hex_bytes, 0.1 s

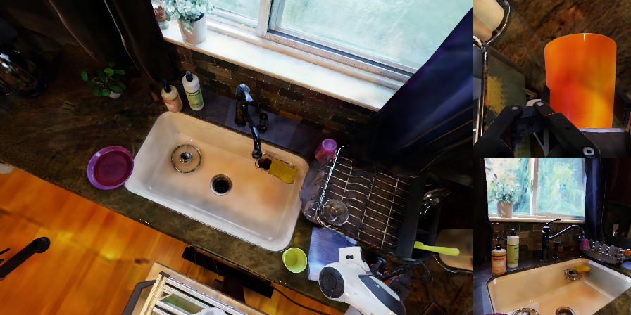R 484 850 -124, 73 68 -8, -49 44 -76, 65. Camera 912, 1 94 33, 100 -1 0

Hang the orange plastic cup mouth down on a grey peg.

8397C3736800800800B9A
